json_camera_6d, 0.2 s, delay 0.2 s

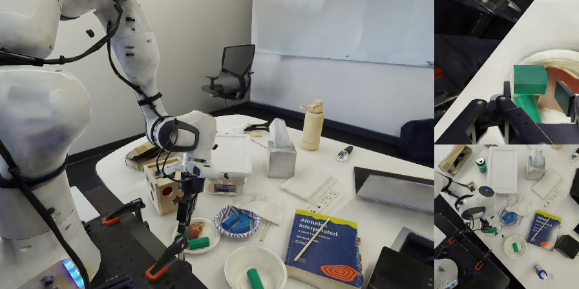R -101 248 769, -20 98 7, 14 -4 99, 54. Camera 622, -2 -90 -44
{"arm": {"position": [-0.101, 0.248, 0.769], "rotation": [-0.970, -0.205, 0.129, 0.141, -0.042, 0.989], "gripper": 0.054}}

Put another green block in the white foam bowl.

{"arm": {"position": [-0.103, 0.272, 0.770], "rotation": [-0.973, -0.190, 0.129, 0.143, -0.059, 0.988], "gripper": 0.053}}
